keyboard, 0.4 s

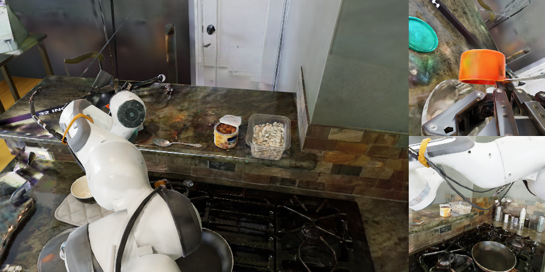R -295 563 940, -33 39 86, 49 -71 51, 5. Camera 882, 0 61 79, 100 0 0

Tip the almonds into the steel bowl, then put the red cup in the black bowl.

> a38 f20 s39 i3 q16 l22 x5
